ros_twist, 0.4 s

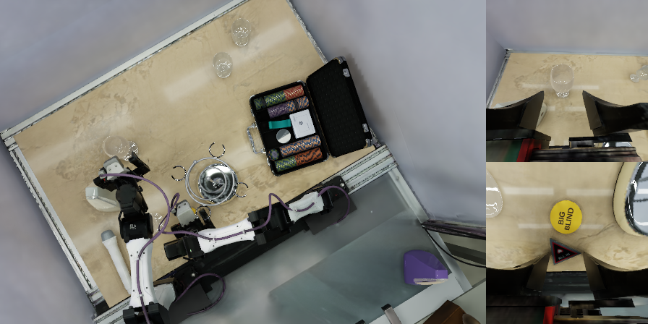R 118 126 16, 30 -1 -95, -1 -100 1, 76. L 433 198 218, 94 -2 -35, 0 -100 5, 87. Camera 174 -78 1572, 5 -4 -100, -52 -86 1

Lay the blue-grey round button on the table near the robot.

right_twist: {linear: {x: -0.182, y: -0.142, z: 0.050}, angular: {x: 0.05, y: 0.25, z: -0.23}}
right_gripper: {position: 0.077}
left_twist: {linear: {x: 0.000, y: 0.000, z: 0.000}, angular: {x: 0.00, y: 0.00, z: 0.00}}
left_gripper: {position: 0.088}
